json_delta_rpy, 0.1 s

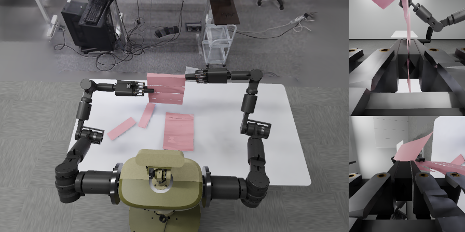R 553 -107 503, 11 96 -24, 1 -25 -97, 0. L 537 94 395, 1 -100 -2, -100 -1 1, 1. Camera -142 -41 1379, 46 0 -89, 4 -100 2

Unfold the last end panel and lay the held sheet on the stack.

{"right": {"position": {"x": -0.8, "y": 0.2, "z": -0.2}, "rotation": {"roll": -0.2, "pitch": -4.0, "yaw": 0.3}}, "left": {"grip": 0.00}}
